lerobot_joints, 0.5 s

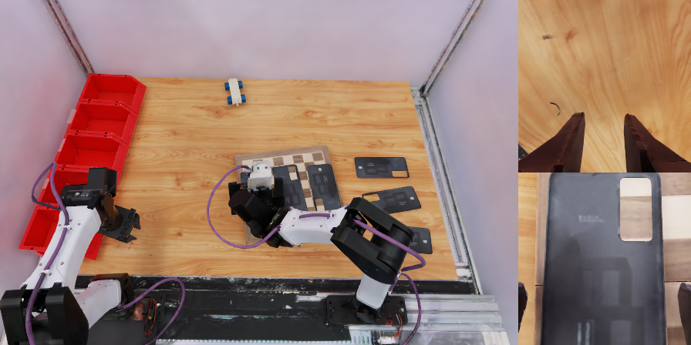R joints 59 100 47 11 43 32, 297 -19 54, 86 11 -49, 13 -99 0, 91. L joints 5 61 39 -58 -5 -69, 176 301 71, 17 11 -98, 95 -29 14, 23. Camera -157 -26 992, 49 0 -87, 2 -100 1
{"right_j1.pos": 58.6, "right_j2.pos": 100.2, "right_j3.pos": 47.2, "right_j4.pos": 10.7, "right_j5.pos": 42.7, "right_j6.pos": 32.3, "right_grip.pos": 99, "left_j1.pos": 4.8, "left_j2.pos": 60.7, "left_j3.pos": 39.0, "left_j4.pos": -57.7, "left_j5.pos": -5.2, "left_j6.pos": -68.7, "left_grip.pos": 25}

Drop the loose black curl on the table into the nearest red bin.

{"right_j1.pos": 58.6, "right_j2.pos": 100.2, "right_j3.pos": 47.2, "right_j4.pos": 10.7, "right_j5.pos": 42.7, "right_j6.pos": 32.3, "right_grip.pos": 100, "left_j1.pos": 1.2, "left_j2.pos": 53.8, "left_j3.pos": 29.4, "left_j4.pos": -56.1, "left_j5.pos": -0.7, "left_j6.pos": -67.3, "left_grip.pos": 25}
